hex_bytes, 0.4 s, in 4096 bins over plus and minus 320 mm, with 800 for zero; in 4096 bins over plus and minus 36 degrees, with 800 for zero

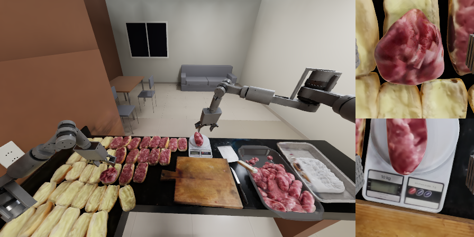R 178 502 621, -3 94 33, 99 -1 12, 73. L -385 572 409, 0 97 22, 100 0 -2, 75. Base. Camera 695, 0 55 83, 100 0 0

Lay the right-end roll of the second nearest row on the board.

8008008008008008000D776A89F86481D77562B097800800800
